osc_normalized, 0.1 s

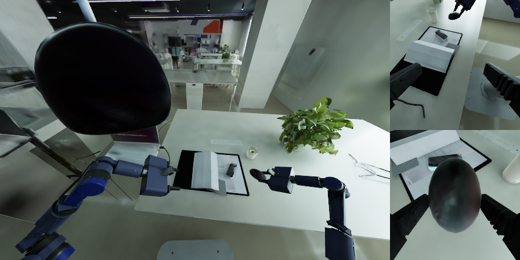R 510 -424 100, 49 51 -71, 72 -69 0, 62. L 425 81 263, 15 -73 -67, -98 -20 0, 82. Base. Camera 175 1 754, 78 -2 -63, -2 -100 0

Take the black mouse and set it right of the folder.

[0.024, -0.107, -0.097, -0.007, -0.007, -0.039, 0.50, 0.000, 0.000, 0.000, 0.000, 0.000, 0.000, -1.00, 0.000, 0.000, 0.000]
